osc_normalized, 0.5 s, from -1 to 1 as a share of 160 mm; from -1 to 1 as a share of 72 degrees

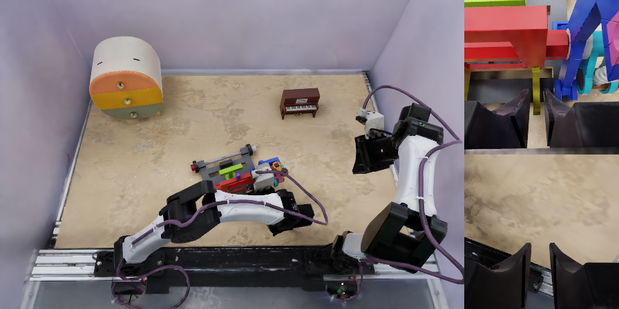R 234 -360 175, 34 28 -90, 32 -93 -17, 22. L 201 -64 53, 80 29 -53, 33 -94 -1, 16. Camera -162 13 966, 49 -1 -87, -1 -100 0

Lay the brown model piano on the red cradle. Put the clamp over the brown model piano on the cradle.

[0.841, 0.230, -0.068, 0.002, -0.151, 0.368, -0.61, -0.456, 0.163, 0.209, -0.029, 0.194, -0.271, 0.21]
